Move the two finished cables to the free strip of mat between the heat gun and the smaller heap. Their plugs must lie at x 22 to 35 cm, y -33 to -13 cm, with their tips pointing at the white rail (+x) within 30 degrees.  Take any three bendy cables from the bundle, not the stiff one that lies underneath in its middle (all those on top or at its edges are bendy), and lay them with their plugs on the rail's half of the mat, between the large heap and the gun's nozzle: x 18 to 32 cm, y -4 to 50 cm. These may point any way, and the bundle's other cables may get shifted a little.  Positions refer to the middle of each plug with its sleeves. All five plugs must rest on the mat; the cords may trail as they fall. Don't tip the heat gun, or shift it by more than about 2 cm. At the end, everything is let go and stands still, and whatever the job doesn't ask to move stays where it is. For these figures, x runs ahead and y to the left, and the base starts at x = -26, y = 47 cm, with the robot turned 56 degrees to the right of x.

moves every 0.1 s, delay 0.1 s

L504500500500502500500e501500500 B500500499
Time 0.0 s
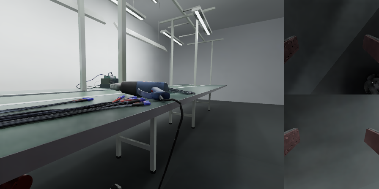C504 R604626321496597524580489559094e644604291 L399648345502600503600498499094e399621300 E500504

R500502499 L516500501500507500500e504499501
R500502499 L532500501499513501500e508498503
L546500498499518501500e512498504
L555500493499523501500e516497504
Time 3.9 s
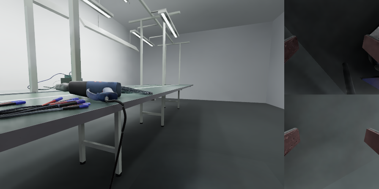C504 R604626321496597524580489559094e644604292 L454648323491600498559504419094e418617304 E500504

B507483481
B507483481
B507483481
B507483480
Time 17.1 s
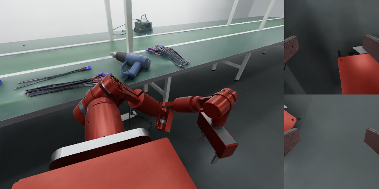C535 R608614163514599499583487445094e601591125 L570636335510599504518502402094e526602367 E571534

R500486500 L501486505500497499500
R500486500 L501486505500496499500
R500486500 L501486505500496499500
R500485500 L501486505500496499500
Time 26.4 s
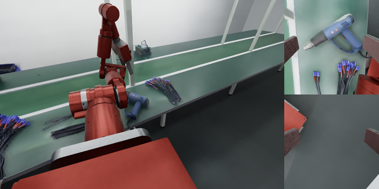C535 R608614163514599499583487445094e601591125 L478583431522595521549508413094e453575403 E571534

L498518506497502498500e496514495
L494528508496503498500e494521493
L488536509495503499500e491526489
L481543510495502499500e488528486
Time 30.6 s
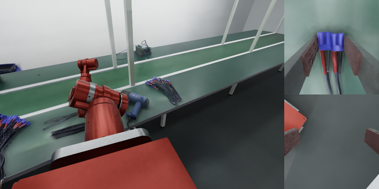C535 R608614163514599499583487445094e601591125 L423650429509599504547500412035e429610372 E571534

L500488500500500500505
L501486500
L500486500
L500486501
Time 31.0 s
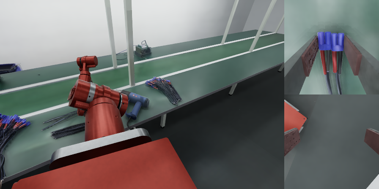C535 R608614163514599499583487445094e601591125 L423646429509599504547499412035e429608374 E571534

L500486501
L500492500
hold
hold
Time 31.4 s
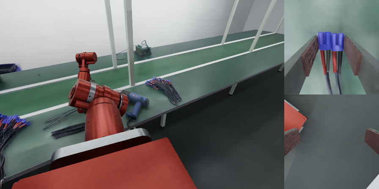C535 R607614163514599499583487445094e601591125 L423641429509599504547500412035e429606376 E571534

hold
L500499502e499499500
L500495506501497500500e498496502
L501489512503495501500e496492504
L502483517504493501500e494487506
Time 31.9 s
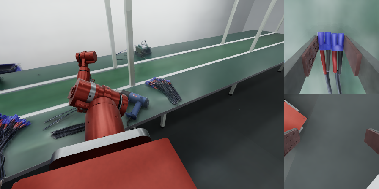C535 R607614163514599499583487445094e601591125 L423641430509599505549500413035e428605376 E571534

L504479521504491500500e493482509
L507475525504490500500e493479512
L511472528505489500500e494476513
L516471529505489499500e496475514
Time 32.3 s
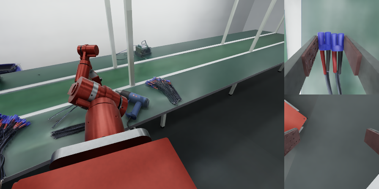C535 R607614163514599499583487445094e601591125 L425632439507599512561505421035e425598380 E571534

L521471528504488498500e498473515
L526471528504488498500e500472515
L531474526503489497500e502473515
L536477523502488496500e505474515
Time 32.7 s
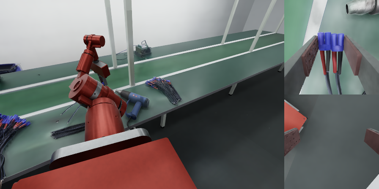C535 R608614163514599499583487445094e601591125 L435618453507598521577508436035e425586387 E571534

L539480520501489495500e507476514
L541484516500490495500e509478513
L542488512499490496500e511481512
L540492508498491496500e511484511
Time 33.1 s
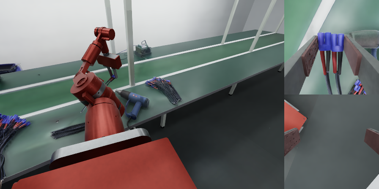C535 R608614163514599499583487445094e601591125 L450611461511597523586503450035e427577392 E571534

L537496505498492495500e511487509
L533498503498493496500e510490508
L527499502498494497500e509491507
L519500501498496498500e507494505
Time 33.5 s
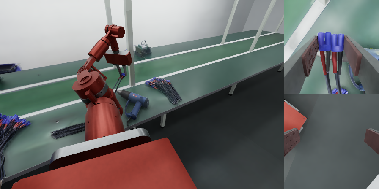C535 R608614163514599499583487445094e601591125 L468608463514596522593494463035e432571397 E571534

L511500500e505496503
L504500500e502499501
hold
hold
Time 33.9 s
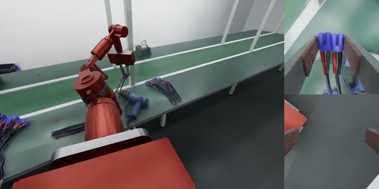C535 R608614163514599499583487445094e601591125 L472608463515597521594493465035e434569398 E571534

hold
hold
L503502502499498499500e502499501
L511509506497494498500e508495505
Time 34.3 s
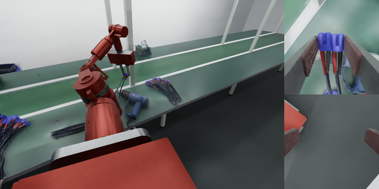C535 R608614163514599499583487445094e601591125 L472608464515597521594492466035e435569398 E571534

L521518511494488498500e516491509
L528527515492483498500e524489512
L530535518492479498500e530491512
L528540521494475498500e534493512
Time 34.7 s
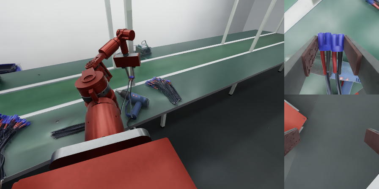C535 R607614163514599499583487445094e601591125 L482618469515598515598487489035e443566402 E571534

L523543522495472499500e536498510
L516545521497472500500e538503508
L510542520500474501500e534506505
L503535518501477501500e531507503
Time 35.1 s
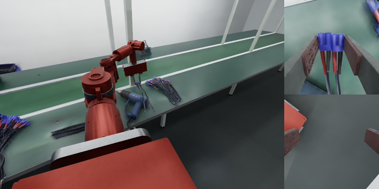C535 R607614163514599499583487445094e601591125 L491636479511598515594485532035e457565406 E571534

L501526514502483501500e525507502
L500515509502490501500e515504501
L500505503500497501500e508501500
hold
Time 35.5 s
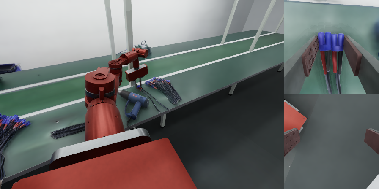C535 R607614163514599499583487445094e601591125 L491646484506598518585485551035e466568406 E571534

hold
hold
hold
L500500499
L500501497501500499500
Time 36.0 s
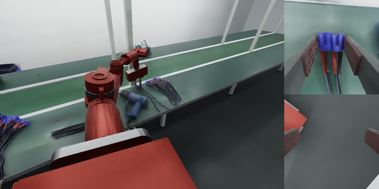C535 R607614163514599499583487445094e601591125 L491646484506598518585486551035e467568406 E571534

L500503499e490500499
L498505501
L500506501
L501506500
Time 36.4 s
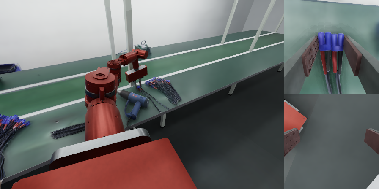C535 R607614163514599499583487445094e601591125 L491647484507598519584484552035e464568406 E571534

L500503500500500500514
L500501500500500500513
hold
hold
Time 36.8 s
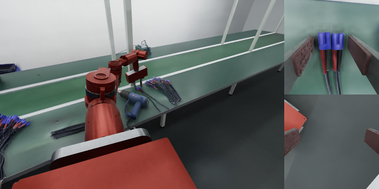C535 R607614163514599499583487445094e601591125 L491649484507598519584484552048e465568406 E571534

hold
hold
L500494498
L500488497
L498486498
